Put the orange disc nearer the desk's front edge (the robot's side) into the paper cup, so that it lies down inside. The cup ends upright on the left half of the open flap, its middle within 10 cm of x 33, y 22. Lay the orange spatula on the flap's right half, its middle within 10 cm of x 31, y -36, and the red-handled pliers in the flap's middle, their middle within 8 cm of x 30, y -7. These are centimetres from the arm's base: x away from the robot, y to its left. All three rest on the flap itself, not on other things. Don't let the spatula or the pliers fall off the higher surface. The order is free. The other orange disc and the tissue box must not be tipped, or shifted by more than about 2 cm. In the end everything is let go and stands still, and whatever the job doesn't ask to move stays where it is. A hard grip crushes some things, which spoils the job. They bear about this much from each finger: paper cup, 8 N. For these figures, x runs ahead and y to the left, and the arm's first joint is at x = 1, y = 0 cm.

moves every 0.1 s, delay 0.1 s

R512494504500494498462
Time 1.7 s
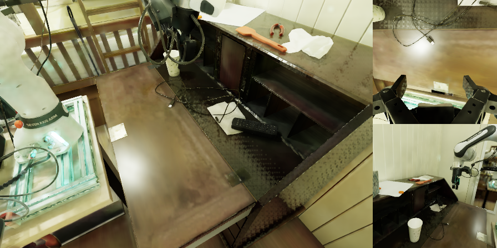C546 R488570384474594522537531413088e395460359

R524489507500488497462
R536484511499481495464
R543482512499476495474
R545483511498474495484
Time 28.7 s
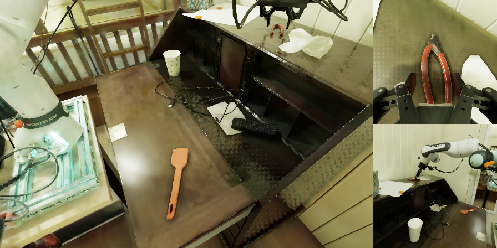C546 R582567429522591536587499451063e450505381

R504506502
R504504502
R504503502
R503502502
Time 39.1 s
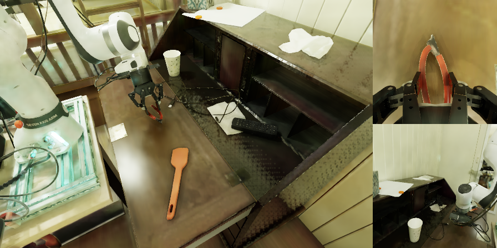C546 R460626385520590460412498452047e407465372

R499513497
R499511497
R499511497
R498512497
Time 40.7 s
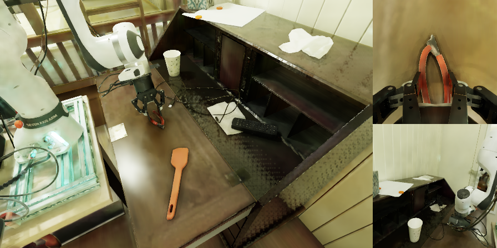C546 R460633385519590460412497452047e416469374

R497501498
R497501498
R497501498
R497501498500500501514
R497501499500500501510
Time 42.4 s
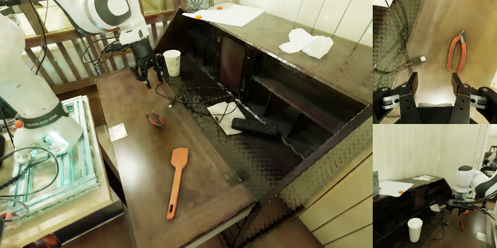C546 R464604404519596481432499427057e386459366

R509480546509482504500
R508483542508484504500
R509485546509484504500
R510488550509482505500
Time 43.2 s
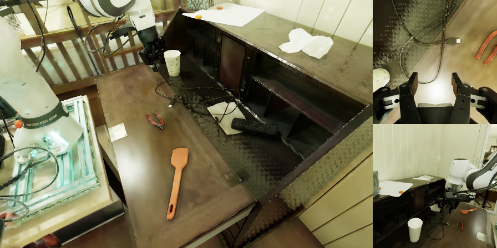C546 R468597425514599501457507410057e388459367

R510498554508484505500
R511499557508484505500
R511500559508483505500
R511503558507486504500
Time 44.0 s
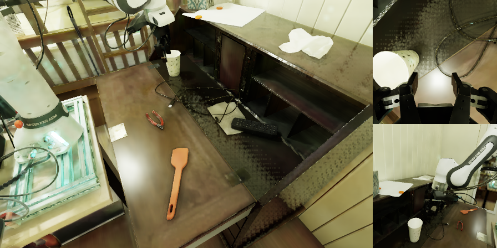C546 R474599449506599515479515403057e400463377

R499500533503496502500
R497499529502497502500
R496499528502497502500
R496498527502497502500
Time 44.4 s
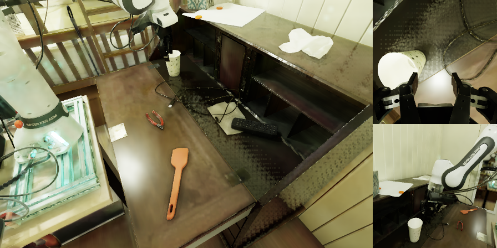C546 R475601454504599516481516403057e404465381

R496498527502498502500
R496498526502498502500
R496498526
R495497523
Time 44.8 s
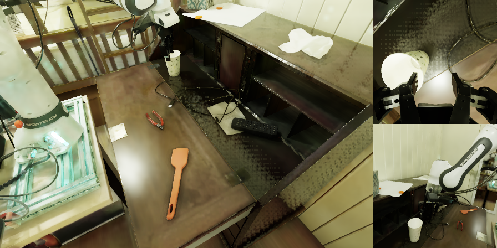C546 R476602457504599516482516403057e406467383

R494496521
R493495519
R492494518
R492493518
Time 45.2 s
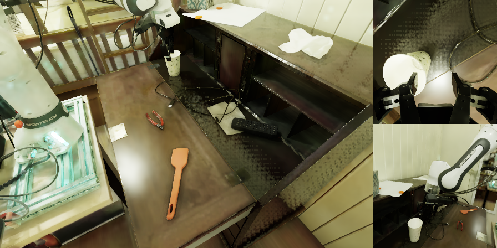C546 R476602458504599516482516403057e406467383

R493494515
R495496509
R497499503
R500500499
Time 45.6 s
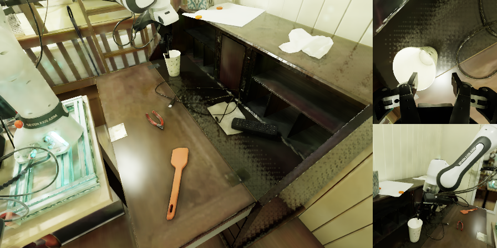C546 R474601462503598518483518403057e406467384

R500501498
R501501498
R501500498
R501500498
R501500498
R501500498
R501500498
R501500498
hold
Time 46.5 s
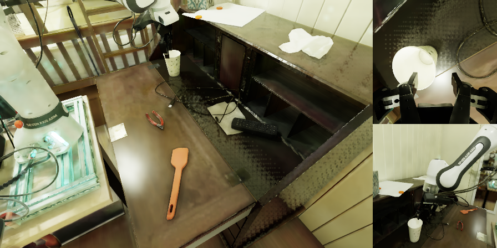C546 R474601462502598517483518403057e406467384

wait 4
R500508502
R500517503
R500516504
R502519506
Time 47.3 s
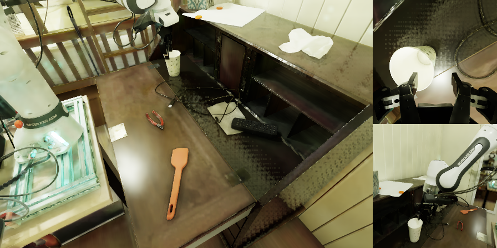C546 R474603461501599517483517403057e407468385

R504518508
R504517509
R504515510
R503513510
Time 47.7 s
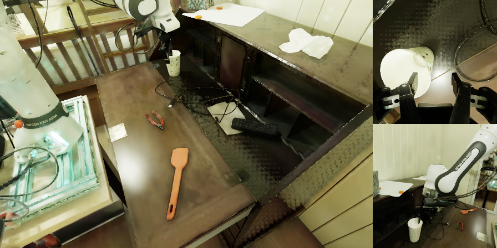C546 R474608461501599516483516403057e409470387

R503511510
R502510510
R502510510
R502510510
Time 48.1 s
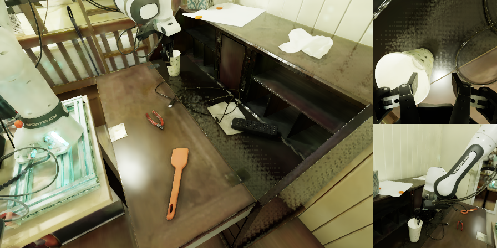C546 R474612462501599516482516403057e411471389

R502507510
R502504510
R501502509
R501501509
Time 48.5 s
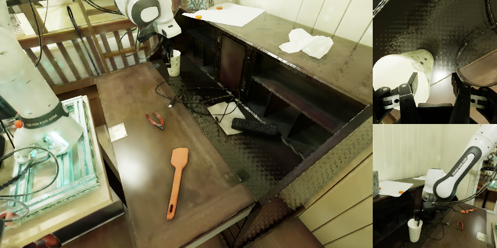C546 R474613462501599516482516403057e412472390

R501500508
R501500508
R500501507
R500501505
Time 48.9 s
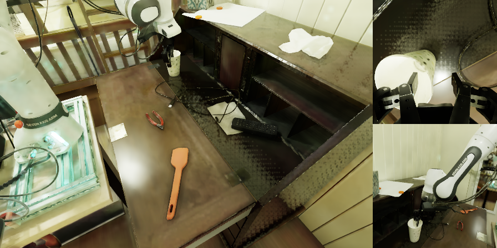C546 R475613464502599517483517403057e412472390

R500501502
hold
hold
hold
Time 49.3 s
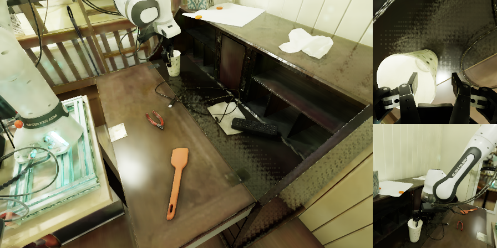C546 R475614464502598517483518403057e413473391

hold
R500500499500500500460
R500500499500500500460
R500500499500500500460
R500500499500500500464
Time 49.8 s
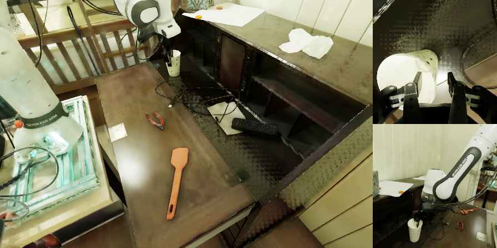C546 R475613464502598517483518403040e413473391

R500500499500500500473
R500500499500500500482
R500500499500500500492
hold
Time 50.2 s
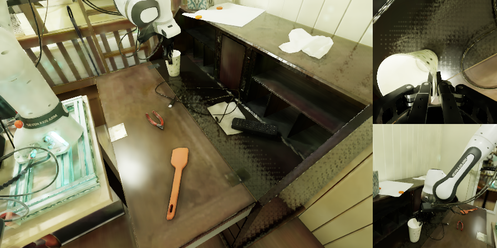C546 R475613464502598517483518403008e413473391

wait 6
R499500500506500498500
R500499501513500497500
R499499499518500496500
R499499495520499495500
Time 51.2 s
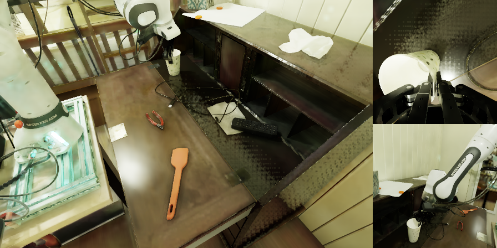C546 R475613466504596529482529406008e414473388

R500496493513499496500
R500493494507499497500
R500487498502499498500
R497481501
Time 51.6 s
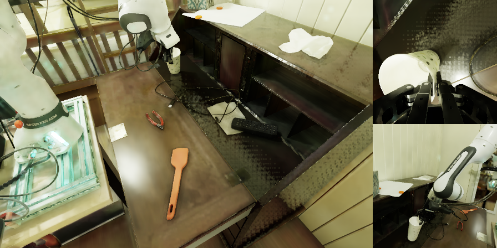C546 R476612464507592540483540410008e417472383

R496482501
R495485500
R494490499
R492494498
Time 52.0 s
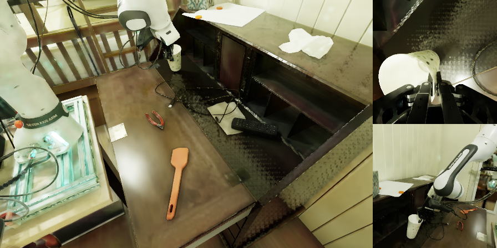C546 R477609465509591541484541410008e416471383

R492496498
R493496498
R496496499
R498497499
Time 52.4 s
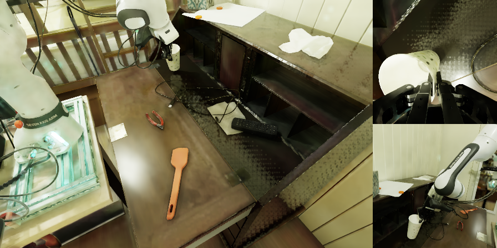C546 R475608465507591540485541410008e414470382

hold
hold
R502502499
R502502500
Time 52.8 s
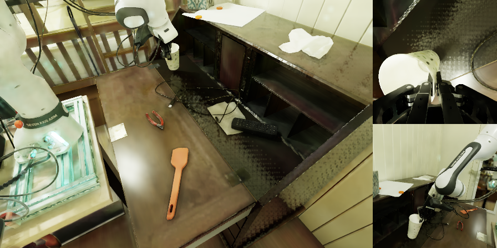C546 R474607465507591540484541410008e413470382

R501502501
R501502501
R500502502
R501502501
R501502501
R501502501
R493498498500498500500
R485495495499497500500
R471492490498492500500
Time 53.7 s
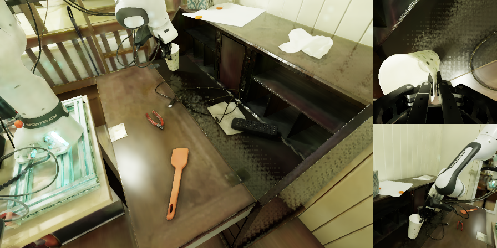C546 R474608464507592540484540410008e413469382

R460489485496487499500
R464487485497487498500
R462487481496484498500
R459489479495482498500
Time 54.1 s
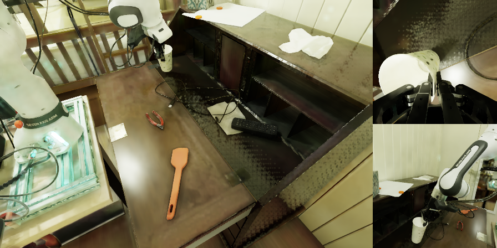C546 R465607462502593537492537408008e408467381

R466491481496484498500
R464493480495482497500
R461495479494480497500
R468496483495483497500
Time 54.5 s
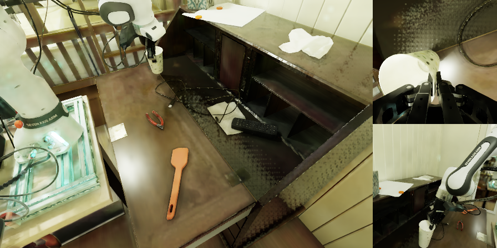C546 R454606457497594533507533406008e401464379

R467499483495483497500
R469501483496483497500
R469503484496484498500
R479501488497488498500
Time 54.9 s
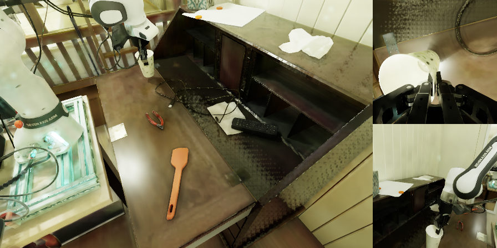C546 R443607453492596527523528407008e395462377

R484503490498490498500
R488505492498491497500
R489507493499491498500
R491507494499491498500
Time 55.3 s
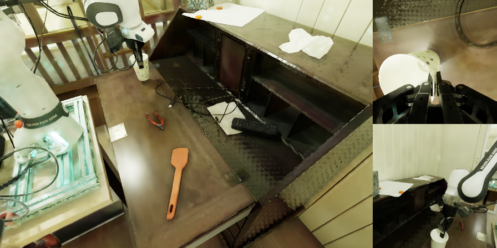C546 R439609450491597523529525408008e393462377

R493506496499492498500
R496507498500494497500
R497509500500495498500
R499510501501495498500
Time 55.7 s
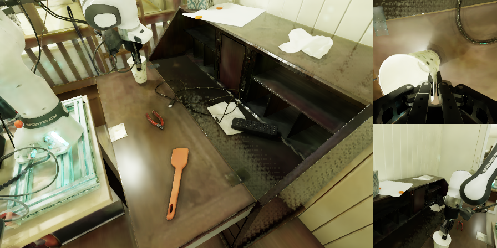C546 R437611449490597521533524409008e393462378

R500511501501495497500
R502509502501496497500
R502506502501497497500
R502504502501497498500
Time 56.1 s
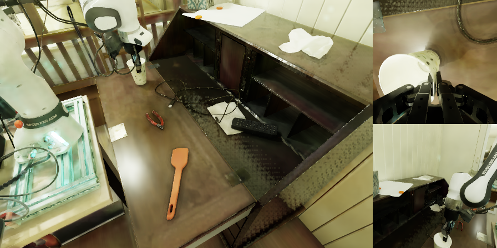C546 R436613448490597521534523409008e395462378

R502502503501497498500
R503501503501497497500
R503501503501498497500
R502501502501498498500
